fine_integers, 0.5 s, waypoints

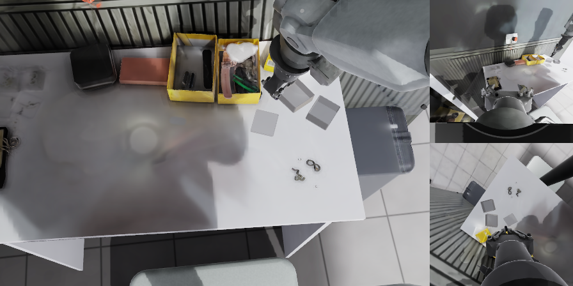R 529 -158 96, 13 4 -99, -65 76 -6, 9. L 297 449 200, 75 -32 -58, -38 -93 2, 89. Camera 112 4 915, 36 -3 -93, -9 -100 0
52871,-15773,9592,-10454,28178,-130,901,29749,44853,19986,25865,-4956,13232,8936

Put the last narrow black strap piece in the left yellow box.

64832,206,8214,-9794,26753,-198,202,29749,44853,19987,25864,-4957,13232,8940
